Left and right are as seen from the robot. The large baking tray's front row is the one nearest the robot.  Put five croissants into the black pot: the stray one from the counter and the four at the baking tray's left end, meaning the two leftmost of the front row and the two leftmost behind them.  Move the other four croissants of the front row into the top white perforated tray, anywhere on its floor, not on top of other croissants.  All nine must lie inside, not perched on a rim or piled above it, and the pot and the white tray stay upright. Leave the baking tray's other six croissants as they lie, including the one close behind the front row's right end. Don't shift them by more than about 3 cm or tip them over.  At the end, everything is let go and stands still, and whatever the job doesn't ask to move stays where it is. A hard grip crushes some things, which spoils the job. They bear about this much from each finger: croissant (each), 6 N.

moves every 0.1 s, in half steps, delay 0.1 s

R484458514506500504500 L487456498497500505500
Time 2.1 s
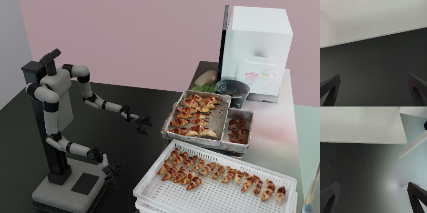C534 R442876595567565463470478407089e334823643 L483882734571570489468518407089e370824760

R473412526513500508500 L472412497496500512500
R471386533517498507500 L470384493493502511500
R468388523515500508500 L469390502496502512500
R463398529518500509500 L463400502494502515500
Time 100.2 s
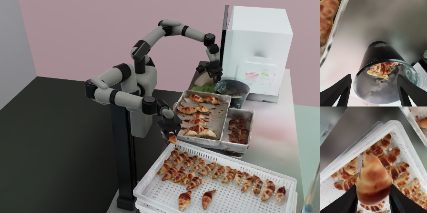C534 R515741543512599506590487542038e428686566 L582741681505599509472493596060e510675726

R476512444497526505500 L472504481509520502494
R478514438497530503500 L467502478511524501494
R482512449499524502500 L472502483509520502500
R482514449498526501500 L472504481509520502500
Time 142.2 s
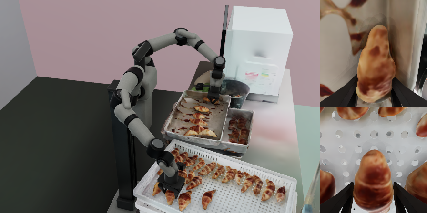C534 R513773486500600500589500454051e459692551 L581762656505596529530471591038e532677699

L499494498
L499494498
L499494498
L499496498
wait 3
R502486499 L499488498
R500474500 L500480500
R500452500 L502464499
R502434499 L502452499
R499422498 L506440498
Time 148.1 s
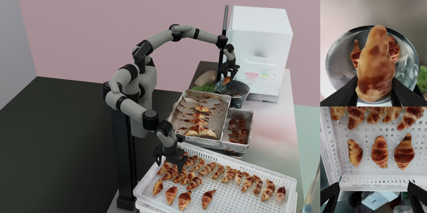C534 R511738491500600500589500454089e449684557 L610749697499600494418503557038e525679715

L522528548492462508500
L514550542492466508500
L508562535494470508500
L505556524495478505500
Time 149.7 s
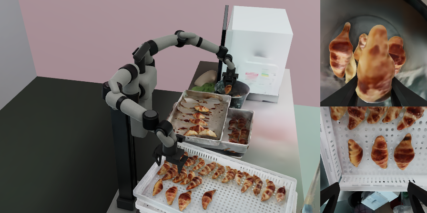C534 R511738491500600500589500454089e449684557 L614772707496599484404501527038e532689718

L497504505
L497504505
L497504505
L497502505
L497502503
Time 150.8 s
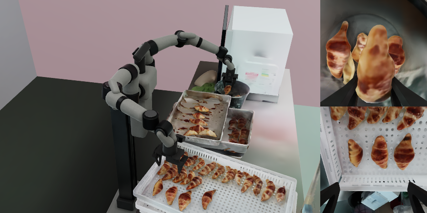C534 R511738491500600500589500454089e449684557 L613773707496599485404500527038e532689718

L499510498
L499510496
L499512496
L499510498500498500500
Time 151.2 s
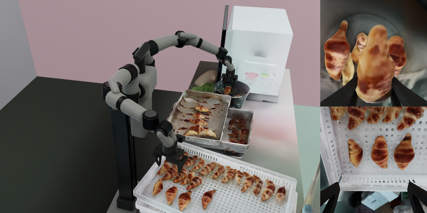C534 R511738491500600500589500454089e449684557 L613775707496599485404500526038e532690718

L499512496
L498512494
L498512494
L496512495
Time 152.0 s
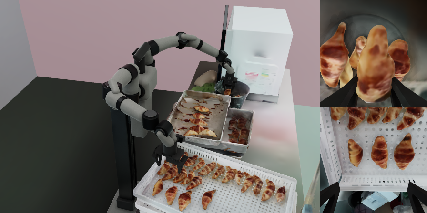C534 R511738491500600500589500454089e449684557 L613779706497599484403501525038e534692718

L499512496
L499512496
L499512498
L498512499
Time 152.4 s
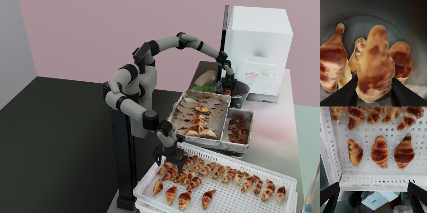C534 R511738491500600500589500454089e449684557 L613782706497599484403501526038e534693718

L498512499
L499512498
L499512498
L499506498
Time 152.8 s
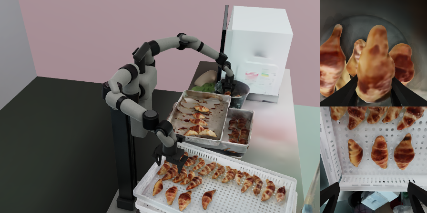C534 R511738491500600500589500454089e449684557 L613784705497599484403501526038e535693718

hold
hold
hold
L500498500500500500517
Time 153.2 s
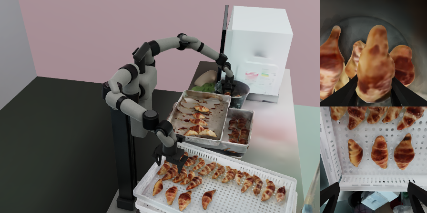C534 R511738491500600500589500454089e449684557 L613785705496599484403500526038e535694718

L500498500500500500517
L500500500500500500511
hold
hold
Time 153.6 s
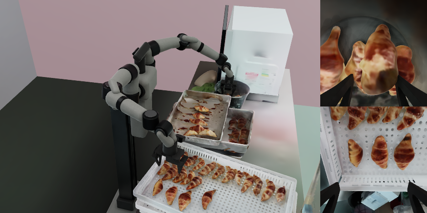C534 R511738491500600500589500454089e449684557 L613785705496599484403500526054e535694718

hold
hold
hold
hold
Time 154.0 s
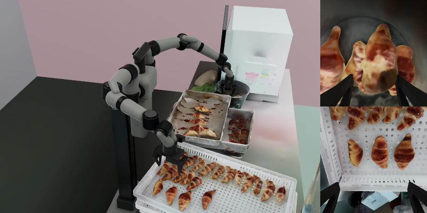C534 R511738491500600500589500454089e449684557 L613785705496599484403501526055e535693717

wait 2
L501484502
L504470505
L508444508
L511426511
L515410510
L515406510
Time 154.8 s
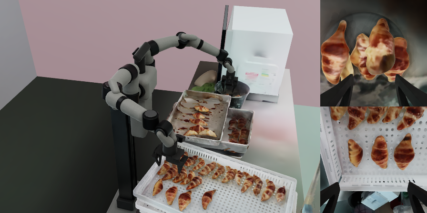C534 R511738491500600500589500454089e449684557 L614776707496599486403500526055e533691717

L513404511
L511406511
L486400502498500501535
L458394491498500501535
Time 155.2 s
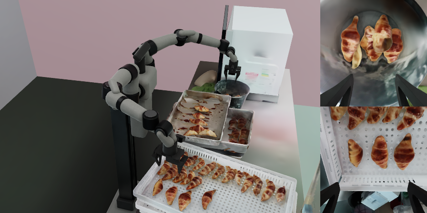C534 R511738491500600500589500454089e449684557 L616755710496599485403500526068e530685718

L468426490498500499521e455466525
L489468499e482490516
L494504508
L491512505
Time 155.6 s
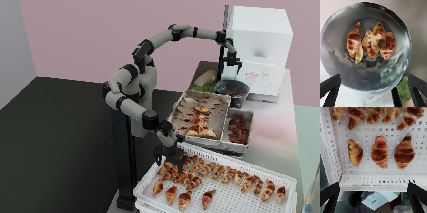C534 R511738491500600500589500454089e449684557 L613745708499599484403503525088e524680720

L496502499
L496500499
hold
hold
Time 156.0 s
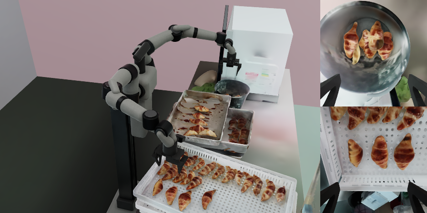C534 R511738491500600500589500454089e449684557 L612746708497599484403501526088e524681720

hold
hold
hold
hold
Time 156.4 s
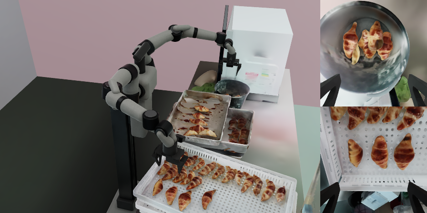C534 R511738491500600500589500454089e449684557 L612746708497599484403501526088e524681720

hold
hold
hold
hold
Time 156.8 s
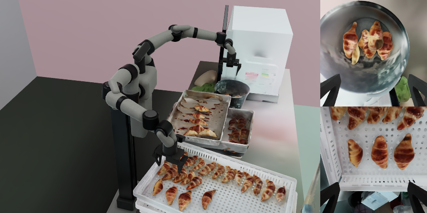C534 R511738491500600500589500454089e449684557 L612746708497599484403501526088e524681720

hold
hold
hold
hold
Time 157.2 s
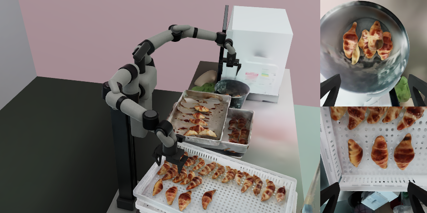C534 R511738491500600500589500454089e449684557 L612746708497599484403501526088e524681720

done
